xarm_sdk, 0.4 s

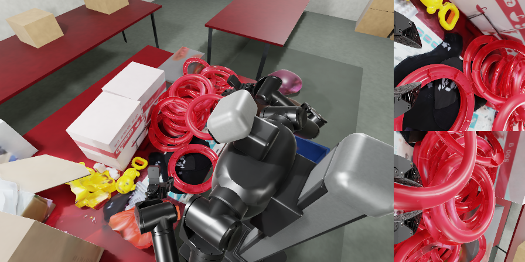R 402 -456 256, 77 -8 -64, 14 -95 29, 40. L 354 115 161, 45 -59 -67, -78 -62 2, 58. Camera -45 357 1104, 38 -49 -79, -79 -61 0
right.set_servo_cartesian([401.6, -456.0, 255.7, 155.8, -45.7, 26.5])
right.set_gripper_position(372)
left.set_servo_cartesian([354.4, 115.5, 160.7, 178.0, -47.8, -50.0])
left.set_gripper_position(532)

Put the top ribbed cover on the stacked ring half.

right.set_servo_cartesian([406.8, -323.9, 226.5, 157.1, -45.1, 33.8])
right.set_gripper_position(215)
left.set_servo_cartesian([394.1, 76.3, 178.9, 172.3, -53.1, -39.5])
left.set_gripper_position(543)
